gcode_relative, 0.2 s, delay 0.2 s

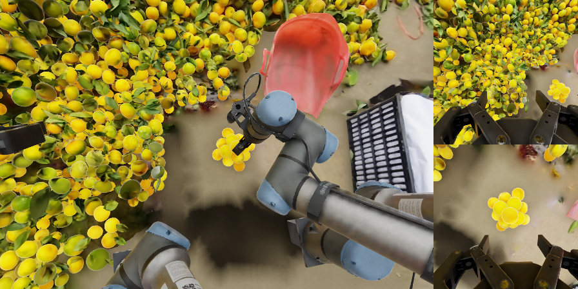R 382 -97 245, 0 0 -100, 60 -80 0, 87. L 380 378 606, 49 -2 -87, -2 -100 0, 88. Camera 239 94 958, 20 -11 -97, -16 -98 8

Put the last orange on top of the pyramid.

M2
